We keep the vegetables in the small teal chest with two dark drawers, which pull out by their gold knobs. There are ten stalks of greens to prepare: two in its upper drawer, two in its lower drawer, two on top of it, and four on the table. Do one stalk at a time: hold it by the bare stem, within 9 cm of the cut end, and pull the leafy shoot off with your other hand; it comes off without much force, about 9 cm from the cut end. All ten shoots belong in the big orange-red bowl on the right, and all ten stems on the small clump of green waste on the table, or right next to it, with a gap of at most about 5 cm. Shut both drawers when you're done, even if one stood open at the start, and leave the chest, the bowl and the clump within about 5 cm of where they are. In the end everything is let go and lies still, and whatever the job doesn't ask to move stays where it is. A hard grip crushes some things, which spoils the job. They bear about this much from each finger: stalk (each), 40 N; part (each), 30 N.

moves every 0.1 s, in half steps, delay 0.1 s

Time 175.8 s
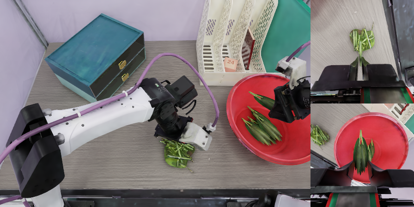C559 R592636318468582546584503554043 L514655303536592483451503413006

R524580498499496494500 L514542474490508501500
R521584501500496494500 L515546476492506500500
R515582502501496496500 L512552474492506500500
R514572507503496495500 L504558476490504502500
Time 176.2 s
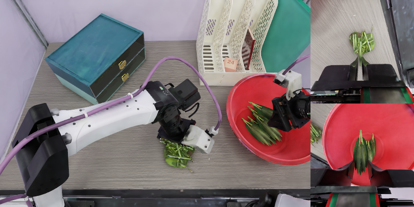C559 R593646316468584544584504554043 L516656303537591482450504414006

R513564509505496495500 L500560477489504505500
R511546510505498495500 L499550480489502505500
R508542506503498495500 L499548478489502505500
R506538507 L496546476490502502500
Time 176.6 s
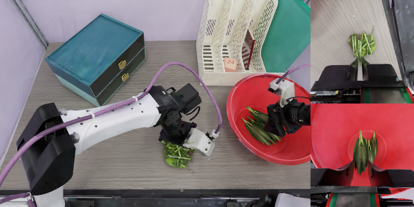C559 R595655316468584545584503554043 L517660302537591482449504414006

R505536503 L494546477491502504500
R504538499 L492546477489502505500
R504534499 L495542479489502505500
R503534497 L495544479489502505500
